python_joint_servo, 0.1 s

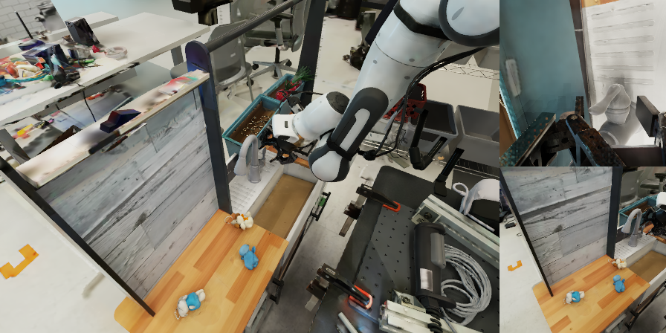R joints -19 62 0 -105 -23 203 -84, 686 -157 201, 58 -3 -81, -81 1 -58, 55. Camera 346 403 800, 42 -56 -71, -80 -60 0
arm.servo_j([-0.339, 1.077, 0.006, -1.830, -0.405, 3.544, -1.466])
arm.gripper.move(0.055)

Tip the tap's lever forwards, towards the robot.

arm.servo_j([-0.348, 1.042, 0.009, -1.874, -0.418, 3.481, -1.466])
arm.gripper.move(0.054)
